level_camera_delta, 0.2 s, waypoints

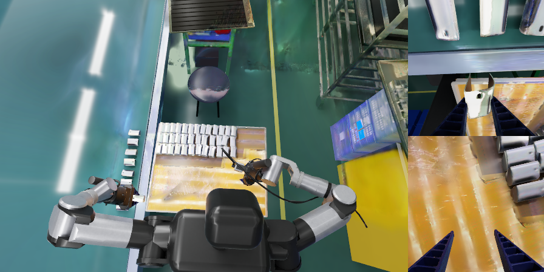R 200 1215 223, -39 91 12, 30 0 96, 62. L -361 1235 95, 25 97 -2, 7 0 100, 34. Camera 1319, -1 94 34, 100 1 0

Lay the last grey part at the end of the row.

R500500500500500500501 L486501491500500501493
